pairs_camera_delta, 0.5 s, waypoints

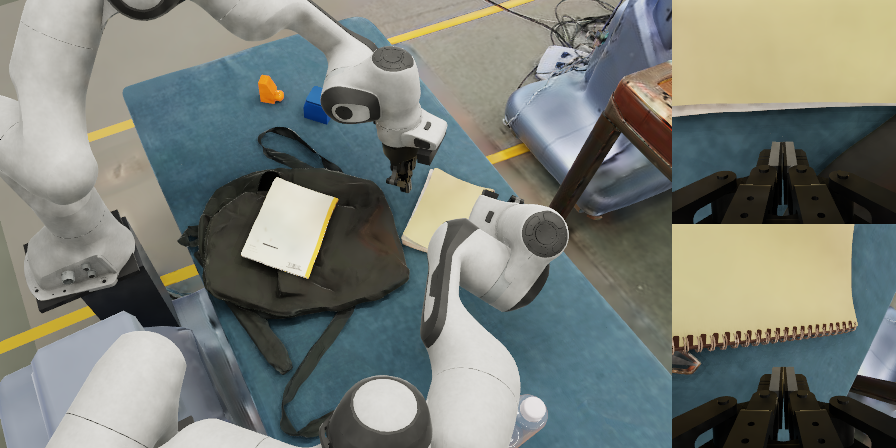R 334 3 1168, 7 -4 100, 38 -92 -6, 2. L 150 -86 1223, 17 60 78, -44 75 -49, 1. Camera 1048, 0 -54 -84

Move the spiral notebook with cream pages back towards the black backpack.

R: position x=+6 y=+13 z=+37 rotation rx=+0.6 ry=+0.8 rz=-0.9 grip=-2 | L: position x=+6 y=+19 z=+31 rotation rx=-0.6 ry=+0.8 rz=-0.6 grip=-1
